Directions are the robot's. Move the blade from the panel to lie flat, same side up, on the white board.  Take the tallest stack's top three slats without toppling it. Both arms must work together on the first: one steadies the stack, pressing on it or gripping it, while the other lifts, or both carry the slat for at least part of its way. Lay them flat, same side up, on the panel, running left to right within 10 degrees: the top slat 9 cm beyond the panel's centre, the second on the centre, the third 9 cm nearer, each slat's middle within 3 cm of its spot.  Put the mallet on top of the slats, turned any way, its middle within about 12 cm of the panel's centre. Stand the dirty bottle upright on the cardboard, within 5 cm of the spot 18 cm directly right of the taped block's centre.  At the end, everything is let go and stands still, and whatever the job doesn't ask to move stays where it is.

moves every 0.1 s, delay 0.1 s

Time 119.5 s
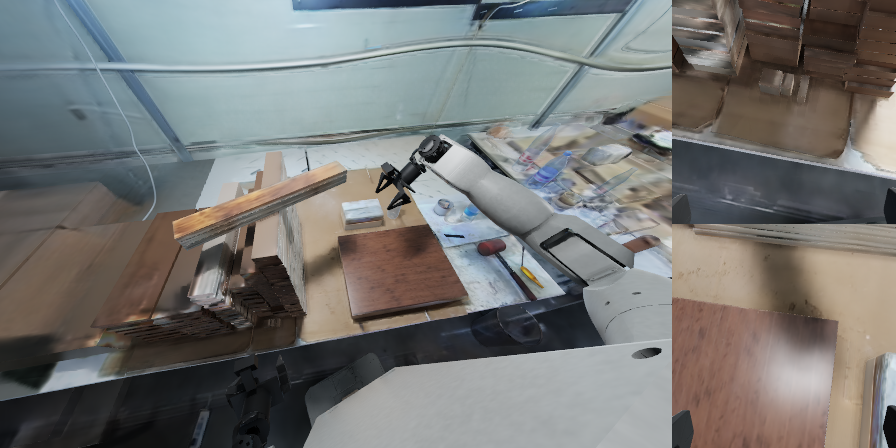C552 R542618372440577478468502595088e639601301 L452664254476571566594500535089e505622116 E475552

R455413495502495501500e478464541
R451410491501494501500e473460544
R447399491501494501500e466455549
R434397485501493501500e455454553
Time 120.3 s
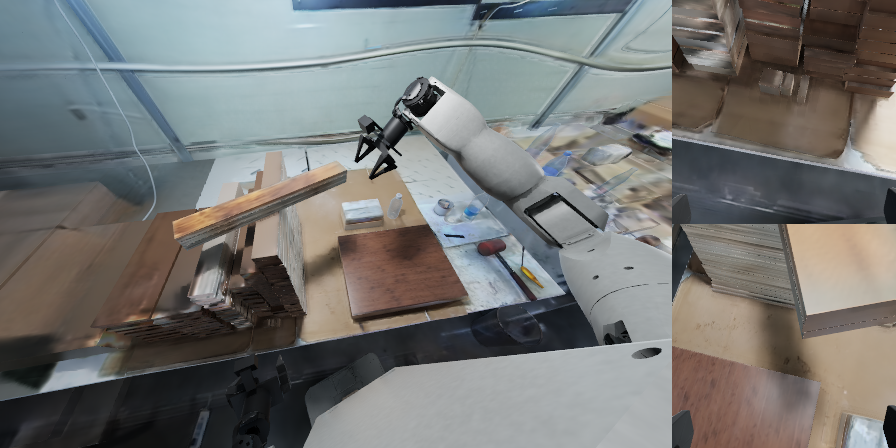C552 R519585368441576474461501592088e626588319 L452664254476571566594500535089e505622116 E475552

R368440448501489500500e407463551
R362451444502489500500e400466547
R359461441502489500500e396468541
R363469440502490500500e396470534
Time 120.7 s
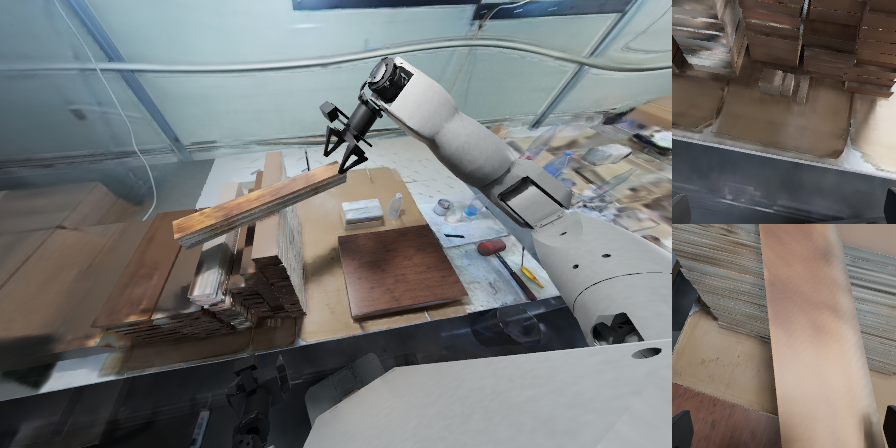C552 R495576360443576469455502589088e609583328 L452664254476571566594500535089e505622116 E475552

R371476441502490500500e399472527
R399488452502492500500e421478518
R425498464501494500500e443484511
R456499478501497500500e467490505
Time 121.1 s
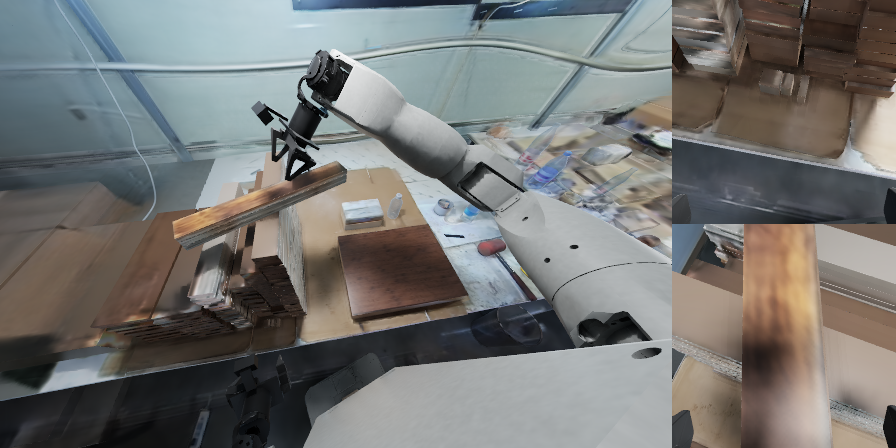C552 R463572346445576466448501585088e587578335 L452664254476571566594500535089e505622116 E475552

R486496492
R502494504
R504499506
R502499503
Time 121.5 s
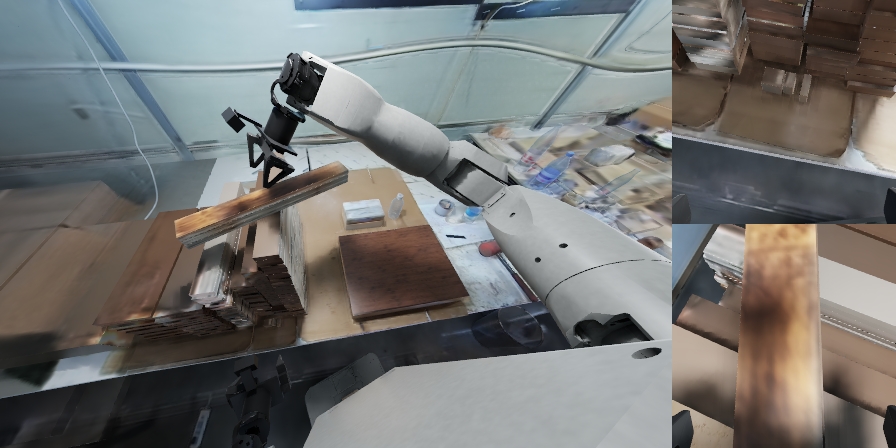C552 R453572343446577466447500585088e578576336 L449664255476571566594500534089e501622117 E475552

R501499502
R501499502
R501499502
hold
hold
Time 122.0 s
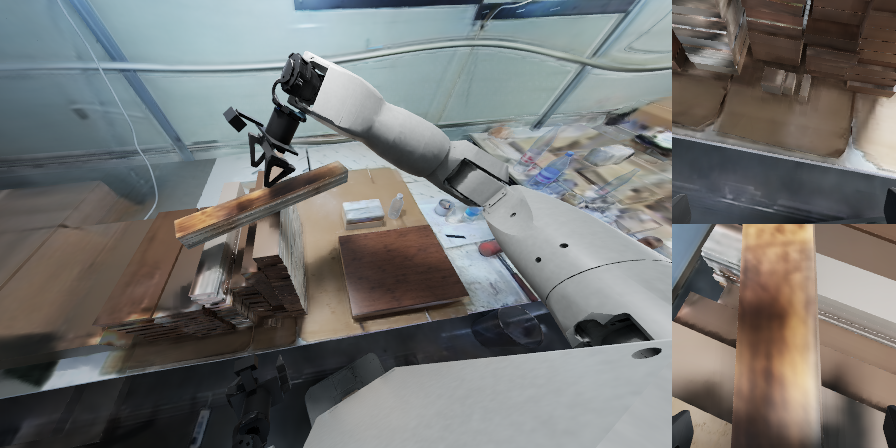C552 R454572343446577466447500585088e578576336 L449664255476571566594500534089e501622117 E475552

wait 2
R500504499
R501510498
R502517496
R503522495e511505498
R502523496e510504498
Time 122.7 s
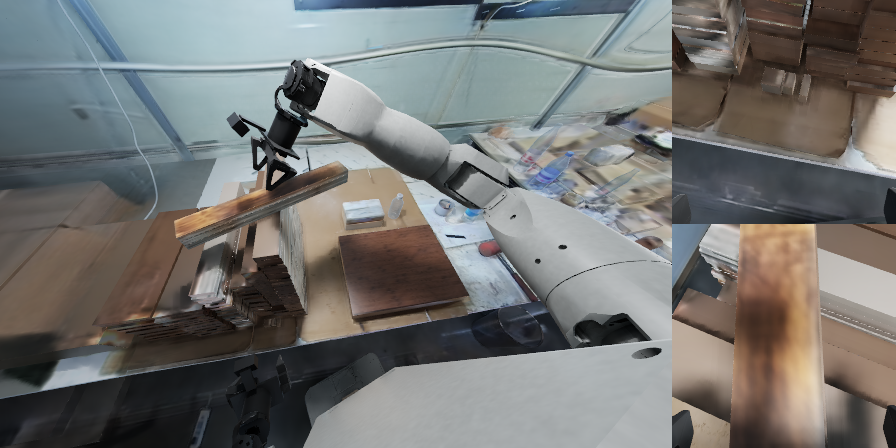C552 R454576343445576466448500585088e579578336 L449664255476571566594500534089e501622117 E475552

R503521497
R501515499
R501514498
R500512498
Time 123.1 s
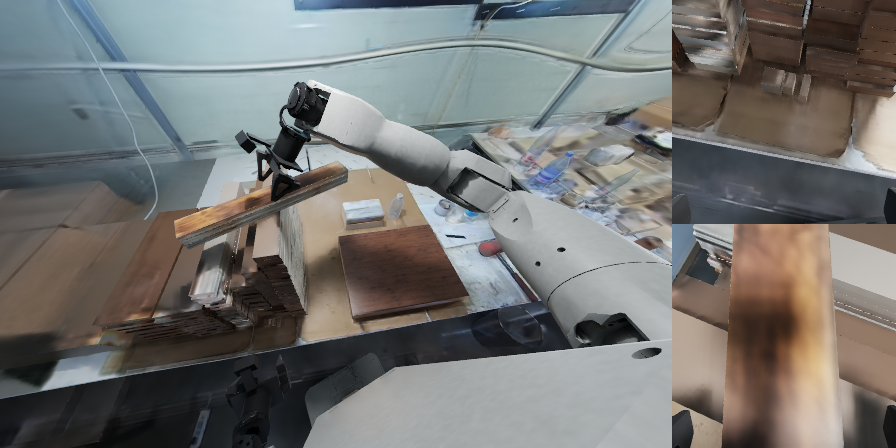C552 R455584343445577466448500585088e582581335 L449664255476571566594500534089e501622117 E475552

R500509498
R500504498500499500460e503496501
R500501498500499500460e503494501
R500499499500499500460
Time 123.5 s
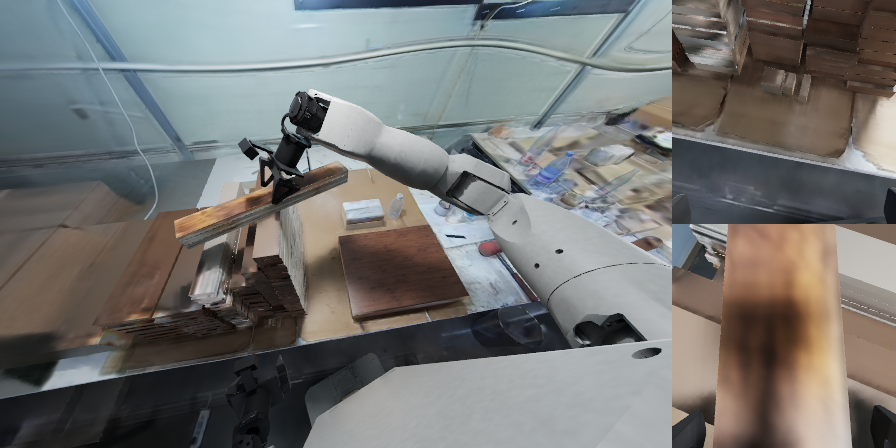C552 R455587343445576466448501585076e583582334 L449664255476571566594500534089e501622117 E475552

R499495500501499501460
R499495500501500501460
R499494500501500501460
R499495501501500501460
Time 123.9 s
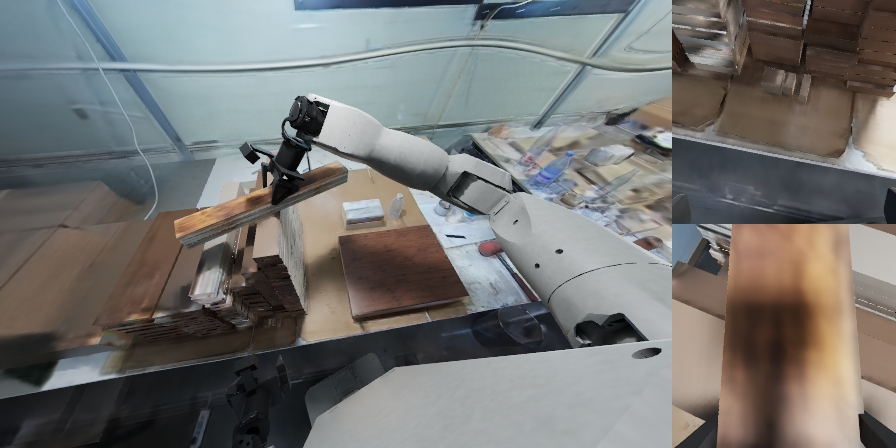C552 R455589342447577465447502585055e583582334 L449664255476571566594500534089e501622117 E475552

R499483501
R499472500
R499464500
R499461499
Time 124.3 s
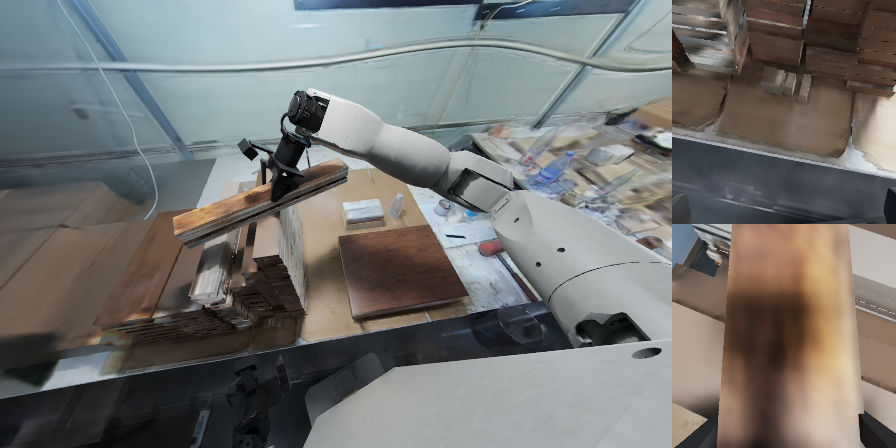C552 R455585343447577466448501585055e583580335 L449664255476571566594500534089e501622117 E475552

R499473499
R498486497
R498495496
R499497496e500495501
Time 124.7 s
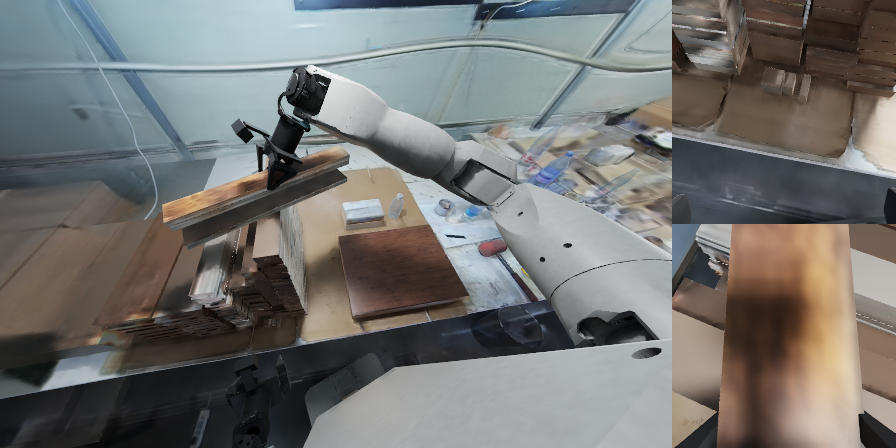C552 R455578343446577467448500585055e582576336 L449664255476571566594500534089e501622117 E475552

R499497496e501495501
R500496499
R500494502
R500495502
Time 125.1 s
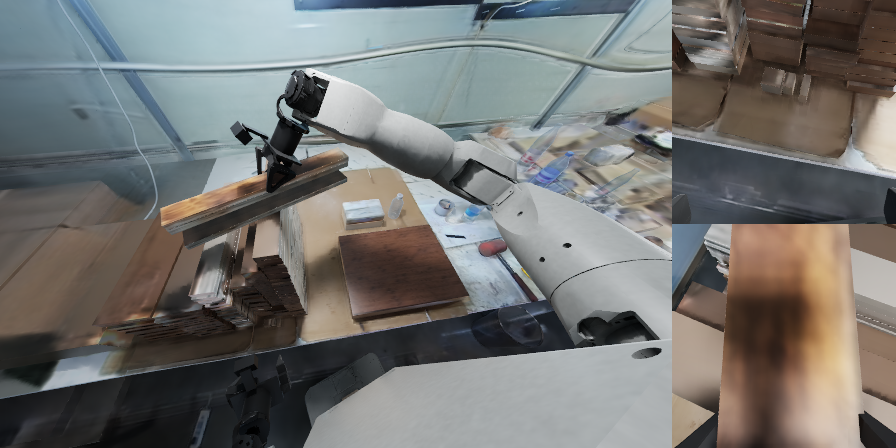C552 R455578342446577465447502585055e582575336 L449664255476571566594500534089e501622117 E475552

R500497501
hold
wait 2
R500506500
R500512500
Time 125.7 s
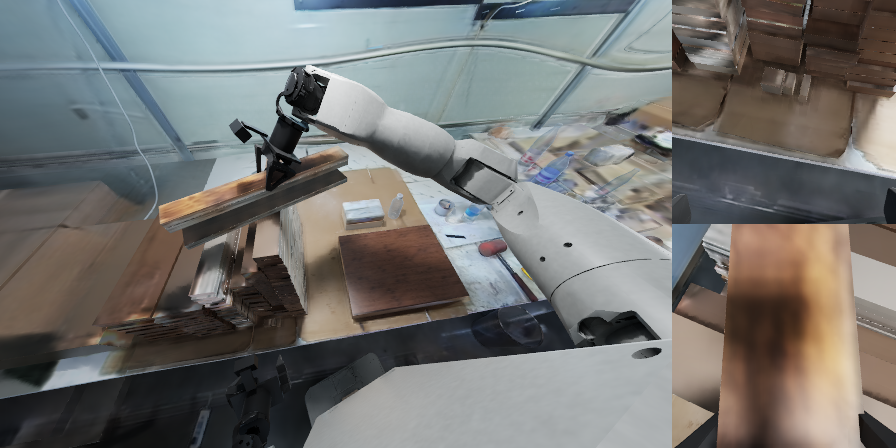C552 R455577342446577465447501585055e582575336 L449664255476571566594500534089e501622117 E475552

R501519499
R502524498
R502522498
R501518499e505501499
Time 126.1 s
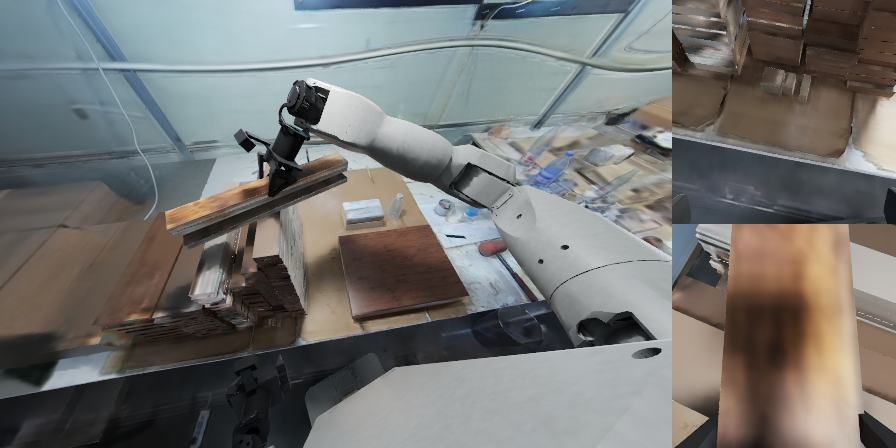C552 R455583342446577465447501585056e583578335 L449664255476571566594500534089e501622117 E475552

R501511499e505497500
R501506499
R501499500500500500525
R500497499500499500525
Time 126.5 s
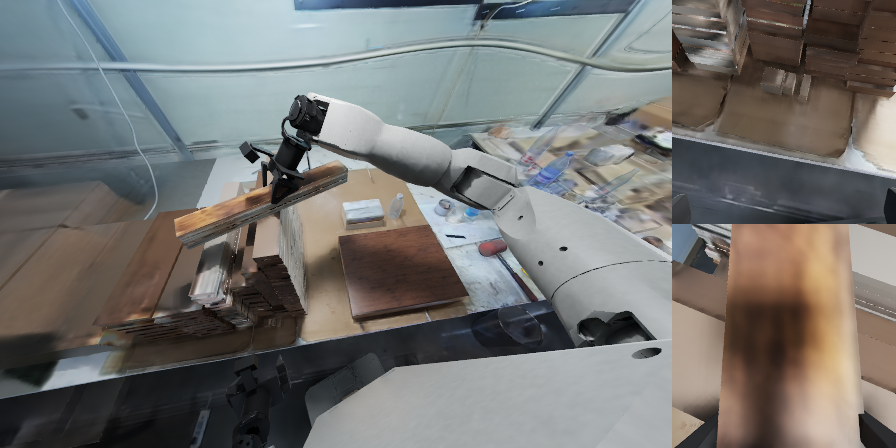C552 R455589342446577466447501585056e584578335 L449664255476571566594500534089e501622117 E475552

R500497499500499500523
R500503500500500499506
R501509499
R501510498
